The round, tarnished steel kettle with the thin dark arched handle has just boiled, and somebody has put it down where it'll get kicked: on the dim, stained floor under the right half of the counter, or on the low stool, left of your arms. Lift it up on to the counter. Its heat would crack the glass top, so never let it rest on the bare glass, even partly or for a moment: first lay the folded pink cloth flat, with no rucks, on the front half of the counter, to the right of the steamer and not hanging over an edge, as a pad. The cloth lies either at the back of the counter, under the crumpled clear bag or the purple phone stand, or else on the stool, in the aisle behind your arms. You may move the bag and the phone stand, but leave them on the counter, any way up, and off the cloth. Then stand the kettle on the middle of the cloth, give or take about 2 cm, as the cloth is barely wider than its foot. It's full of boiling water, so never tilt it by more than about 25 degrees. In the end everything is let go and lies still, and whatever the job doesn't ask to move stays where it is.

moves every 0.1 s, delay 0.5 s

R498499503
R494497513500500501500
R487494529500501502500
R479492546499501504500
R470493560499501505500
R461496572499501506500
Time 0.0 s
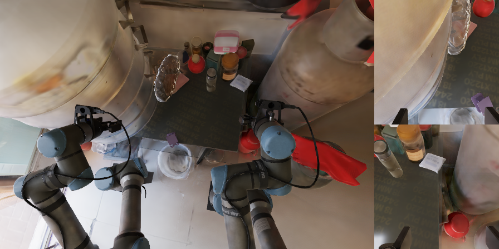C575 R548699305509587548599499483087 L393698305509587548599499483088

R452501582499502506500
R444507591498502506500
R435516597497502507500
R427526599497502507500
R420537598497503508500
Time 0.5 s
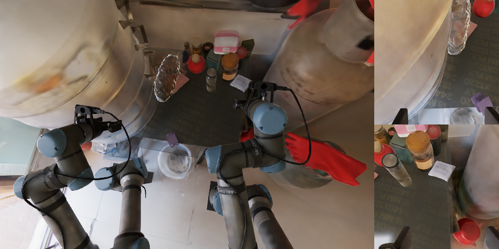C575 R540697323506588548598503482087 L393698305509587548599499483088

R415547594497503507500
R412557588496503507500
R411564579496502506500
R413569570496502506500
R418571558497502506500
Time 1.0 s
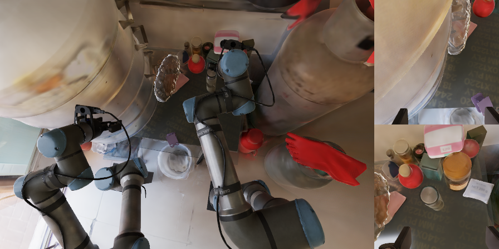C575 R512704366498590544597513479087 L393698305509587548599499483088

R426570548497502505500
R435565537497502504500
R447555527497502503500
R460542518498501502500
R476526510
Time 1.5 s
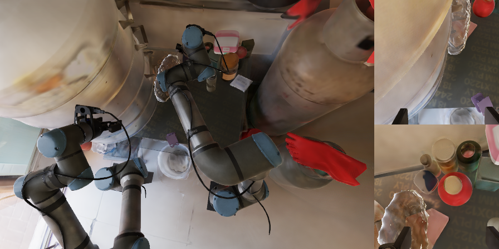C575 R473731403490591540594521474087 L393698305509587548599499483088

R489512504
R497503501
hold
hold
hold
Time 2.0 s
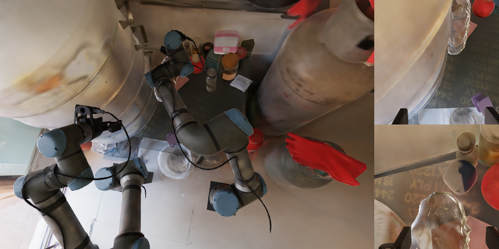C575 R448756417486592536592525471087 L393698305509587548599499483088

hold
R499506503
R498511505
R498515507499501501500
R498514507
R499514507
R499514507
R499515507
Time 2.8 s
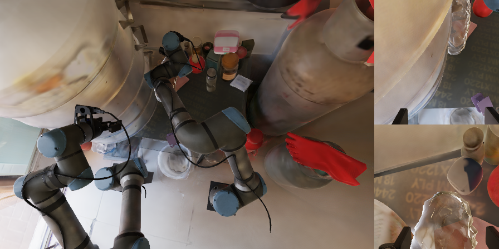C575 R446759418486592536592525471087 L393698305509587548599499483088

R499514507
R499514507
R499514507
R498514507
R498513507
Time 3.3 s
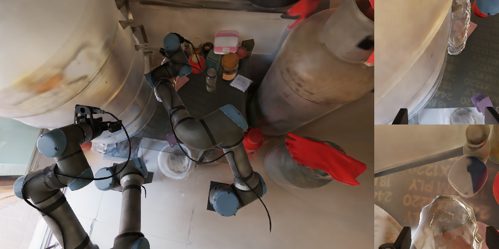C575 R446766421486592535592526470087 L393698305509587548599499483088

R499509505
R500505503
hold
R501500500500500500460
R501500500500500500460
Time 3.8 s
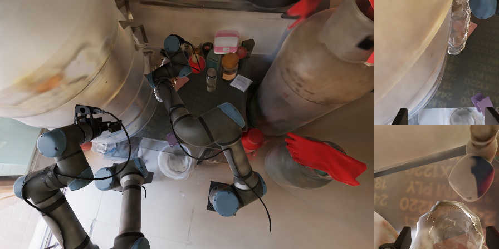C575 R445772424486592535592526470087 L393698305509587548599499483088

R501500500500500500460
R501500500500500500460
R500500500500500500460
R500500500500500500460
hold
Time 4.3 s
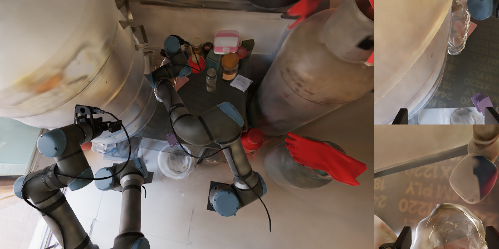C575 R444774425486592535592526470080 L393698305509587548599499483088

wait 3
R504499499
R508499497
R510498497
R510497497
R508497498
R508497498
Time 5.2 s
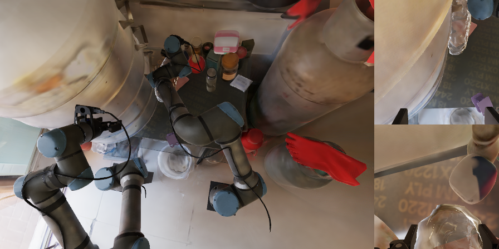C575 R445774425486592535592526470073 L393698305509587548599499483088

R507497498
R505497499
R504497499
R504497499
R505497499
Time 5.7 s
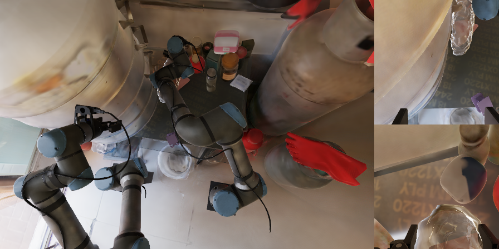C575 R448774424486593535592526469073 L393698305509587548599499483088

R505497499
R504497499
R503497499
R503497499
R503497499
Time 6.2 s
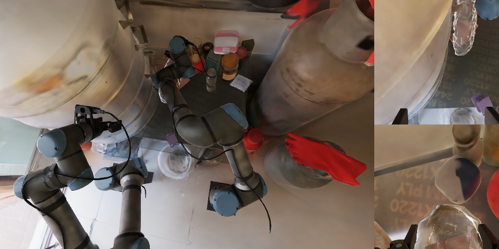C575 R451774423486593535592526469073 L393698305509587548599499483088

R503497499
R501493500
R500489501
R500490501
R500493501
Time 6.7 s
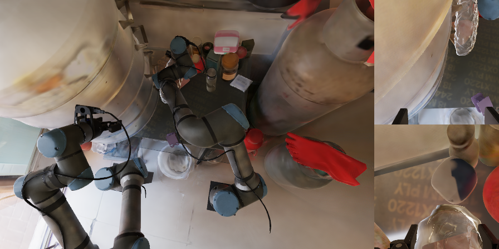C575 R452774422486593535592526469073 L393698305509587548599499483088

R500496500
R500496500
R500498500
hold
hold
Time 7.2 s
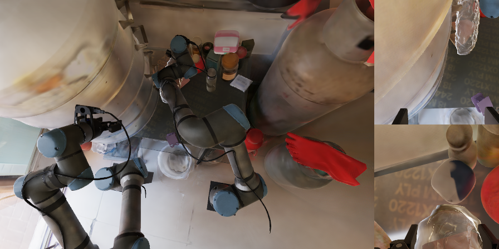C575 R453772422486593535592525469073 L393698305509587548599499483088

R503495495500498500490
R510484480500494500490
R521470458500489500490
R531460435500485499490
R538456419500482499490
R541459408500480500490
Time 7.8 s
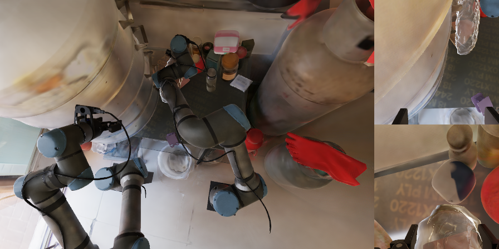C575 R453771422486592535592526470073 L393698305509587548599499483088

R541468405500480501490
R537478410500482501490
R529487426501485500490
R518494452501490500490
R508498478500496500490
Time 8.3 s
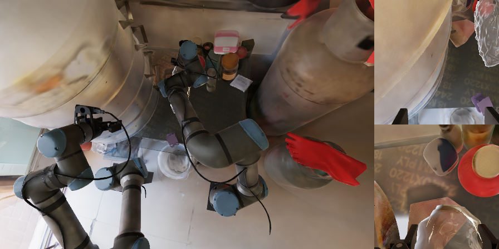C575 R464756397480593531596525489072 L393698305509587548599499483088

R502500495
hold
hold
hold
R517508500500503500490
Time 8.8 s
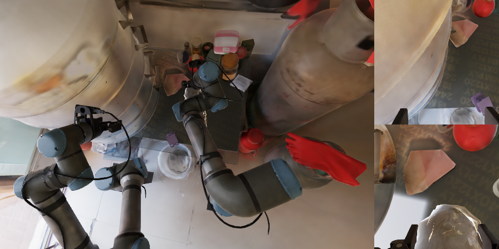C575 R477748364472592526596526512072 L393698305509587548599499483088

R561527496500511500490
R613549484500520500490
R641559467500526500490
R593539472500518500490
R576532467500515500490
R552522474500511500490
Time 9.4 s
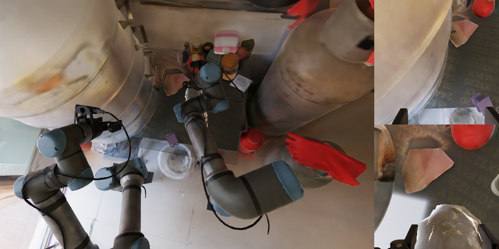C575 R482749363472592527596526510072 L393698305509587548599499483088

R545519477500509500490
R510504494
hold
hold
hold
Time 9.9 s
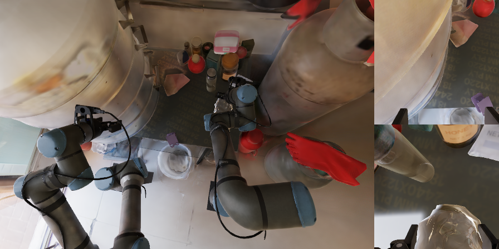C575 R526769351481592534595526482072 L393698305509587548599499483088

hold
R500507499
R500512499
R500517499
R500518499
R500512499500500500515
R500506500500500500515
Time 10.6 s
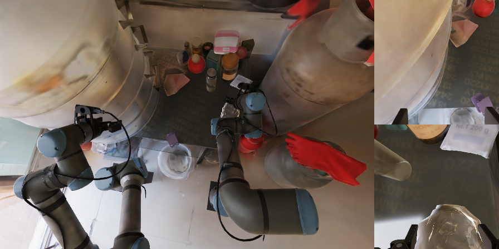C575 R533771348483592535594526477072 L393698305509587548599499483088

R500501500500500500515
R500501500500500500511
hold
hold
hold
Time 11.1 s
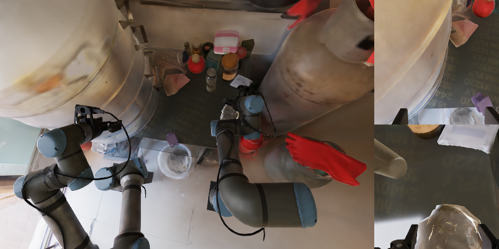C575 R533777347483592535594526477074 L393698305509587548599499483088

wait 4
R501495498
R502489496
R503484495
R503483496
R503483496
R503483496
R503483496
R503483496
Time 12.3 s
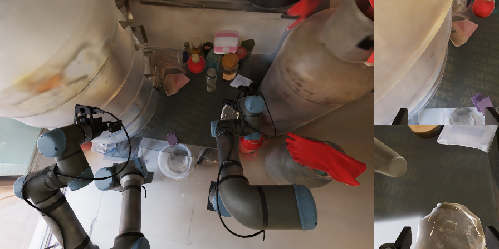C575 R533776346483592535594526477087 L393698305509587548599499483088

R503483496
R503482496
R503482495
R503482495
R502488497
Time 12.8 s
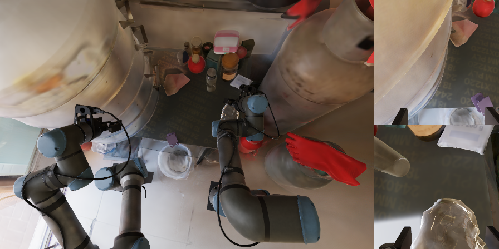C575 R535769344483592535594526477087 L393698305509587548599499483088

R501494500
R500498501
R500498501
hold
hold
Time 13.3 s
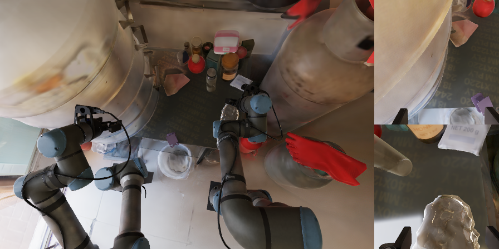C575 R536762342483592535594526477087 L393698305509587548599499483088

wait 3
R495496506500499498500
R483486522500494494500
R462471544501489488500
R441457559503484482500
R423446564505482479500
R413440558507481479500
R412441547507482482500
R422449533506485485500
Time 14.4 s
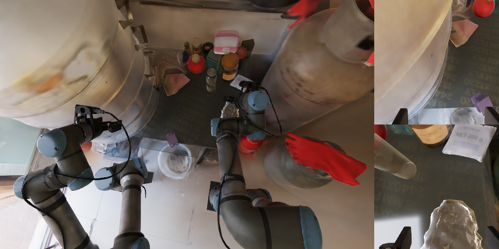C575 R532758347486593535596522481087 L393698305509587548599499483088

R448467519504490490500
R476486508502495495500
R494499502
R499502500
hold
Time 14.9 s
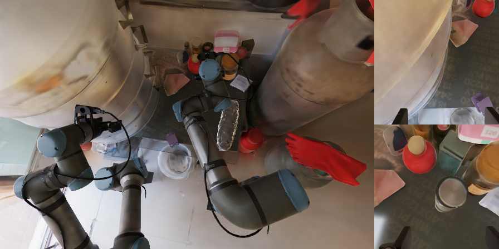C575 R498733372503591541599493509087 L393698305509587548599499483088

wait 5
R497506504499501500500
R488522514497502501500
R477546529494505501500
R467570539491506501500
R462590544489508500500
R461603542488509500500
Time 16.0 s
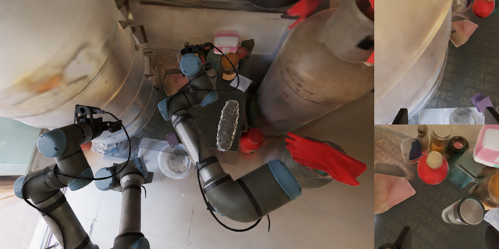C575 R488727376506590544598486515087 L393698305509587548599499483088

R464609536488509500500
R471603527489508500500
R478586518491507500500
R487556510494505500500
R494525504498502500500
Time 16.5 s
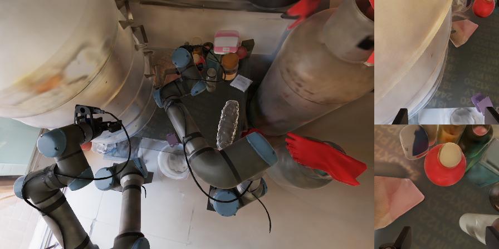C575 R476755390509594532599488508087 L393698305509587548599499483088

R499506501
hold
hold
hold
R500502501500500500465
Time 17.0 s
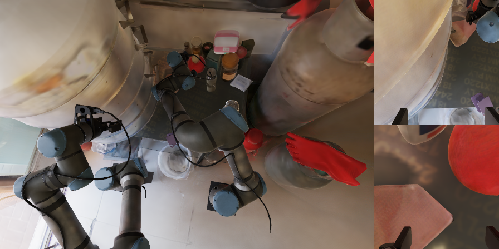C575 R466792400512598518599488499087 L393698305509587548599499483088

R501506502500501500465
R501507503500501500466
R502507503500501499483
R501506503
R502507502
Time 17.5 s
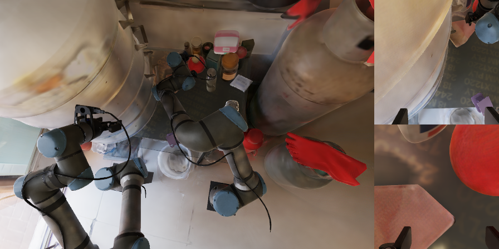C575 R465794400512598517599488499087 L393698305509587548599499483088

R501506502
R501505502
R501506501
R501505502
R501505502
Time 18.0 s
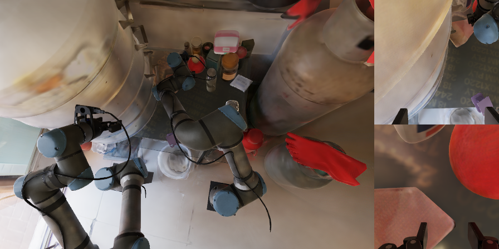C575 R466796401513598517599487498052 L393698305509587548599499483088

R502505502
R501503501500501500460
R501502501500501500460
R500501500500500500460
R500501500499500500466
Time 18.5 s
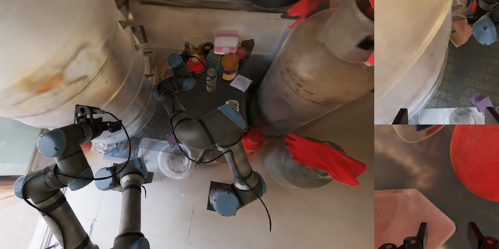C575 R466798402513598517599487498052 L393698305509587548599499483088

R500501500499500500481
R500501500500500500481
R500500500500500500481
hold
hold
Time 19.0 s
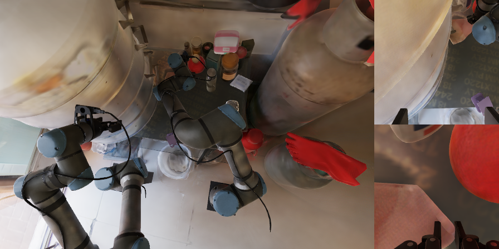C575 R466799402513598517599487497019 L393698305509587548599499483088

hold
hold
R500494500
R500488500
R500488500
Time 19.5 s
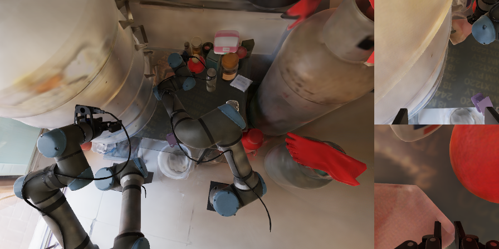C575 R466799402513598516599487497019 L393698305509587548599499483088

R500492501
R500498501
R500498501
hold
hold
hold
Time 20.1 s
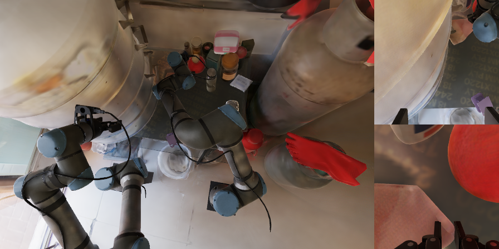C575 R466797402513598516599487497019 L393698305509587548599499483088

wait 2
R501499496
R503497485
R507496468
R510495451500501500490
R515495437500502500490
R521495426
R527498418500502500490
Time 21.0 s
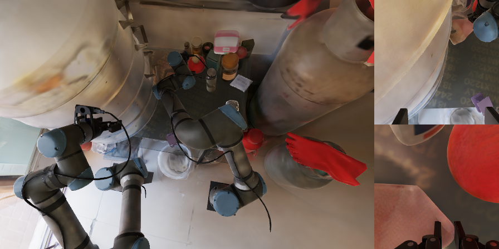C575 R467796401513598516599487497019 L393698305509587548599499483088

R530501415501502500490
R532504416501503500490
R533506422
R531507432
R525507447500501500490
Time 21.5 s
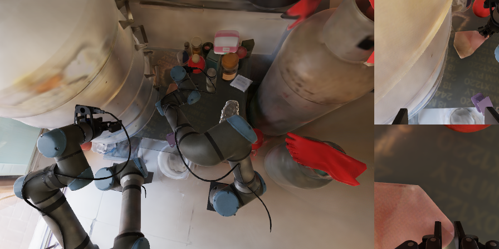C575 R473794376513598516599488495018 L393698305509587548599499483088

R516505467
R508503485
R502502496
hold
hold
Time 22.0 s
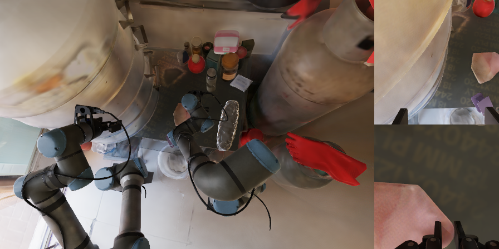C575 R487795341513598517599488492018 L393698305509587548599499483088

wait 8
R500500500500500500521
R500500500500500500521
R500500500500500500521
R500500500500500500512
hold
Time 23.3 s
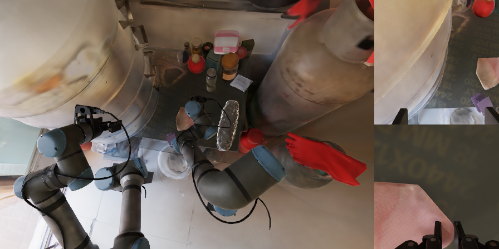C575 R490796335513598516599488492018 L393698305509587548599499483088

hold
hold
hold
hold
hold
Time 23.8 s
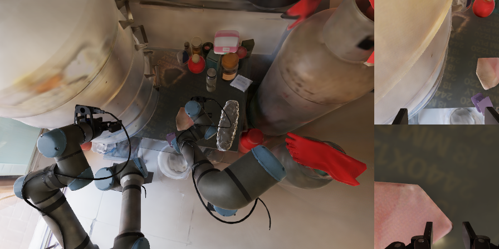C575 R490796335513598516599488492039 L393698305509587548599499483088

hold
R500494500
R500488500
R500483500
R500482501
R500488501
R499493501
R499498501
R500498501
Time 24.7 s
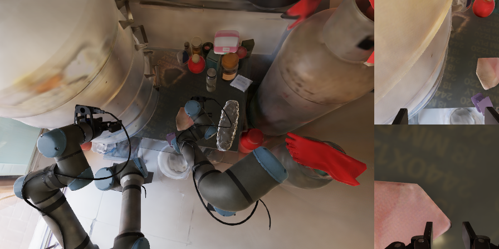C575 R490794334514598516599487492039 L393698305509587548599499483088

R500498501
hold
hold
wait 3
L503499499500502500500
L511497497500507501500
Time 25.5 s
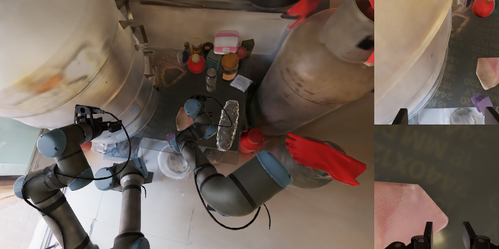C575 R490791335514598516599488492039 L393698305509587548599499483088

L523493492500516502500
L534489487500524504500
L542487482500530505500
L549485476500535506500
L552484470500539506500
L554483463501541506500
L552484458502542506500
L549485455502541506500
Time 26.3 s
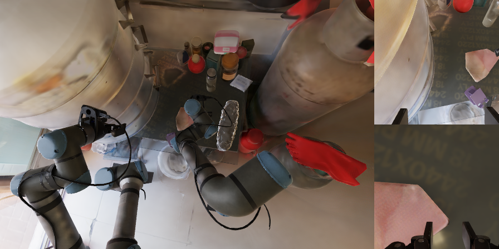C575 R490791335514598516599488492039 L400696303515587546594501467088

L543486454502538505500
L537488456502534504500
L529490460503529503500
L522492468502523503500
L513495480501514502500
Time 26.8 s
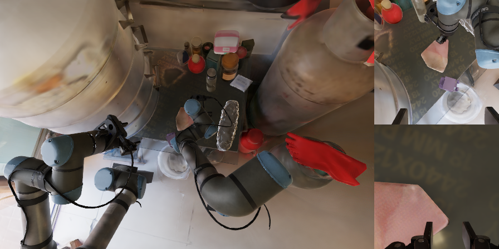C575 R490791335514598516599488492039 L425689286532589531553510416088

L506497492500506501500
L501499498
hold
hold
hold
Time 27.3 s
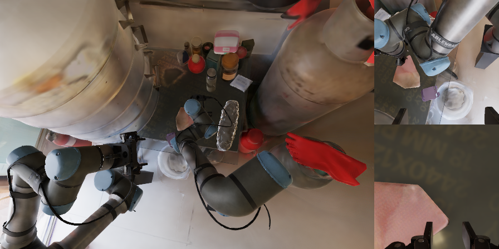C575 R490791335514598516599488492039 L439684268539591517508515402088

L501497498
L504490494501500500500
L509480489502499500500
L513469482503499499500
L518459476504499498500
L521451470505499496500
L525446464505499494500
L525442457504498492500
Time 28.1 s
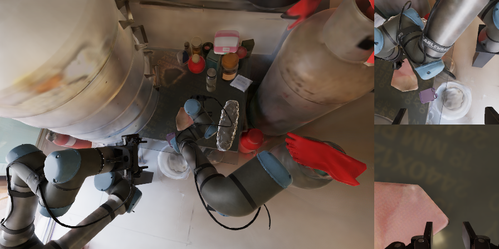C575 R490791335514598516599488492039 L441681266539591517505516401088

L525439451503498489500
L523439447501498488500
L520442445500499486500
L517446445498499486500
L512451447497500487500
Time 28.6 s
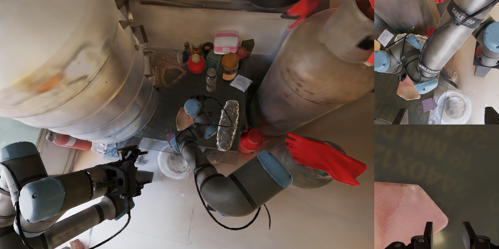C575 R490791335514598516599488492039 L449661253543587523508522403088

L508459454496500489500
L504469464497500491500
L502482478498499494500
L501491490
L500498498
